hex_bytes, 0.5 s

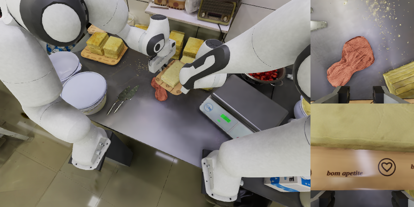R 187 640 459, -10 99 6, 64 1 77, 69. L 38 636 583, 10 99 -8, 64 0 77, 28. Camera 802, -1 88 47, 100 2 0

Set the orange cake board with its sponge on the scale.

639B007418368066021505FE9B17C57C48065FE9DC
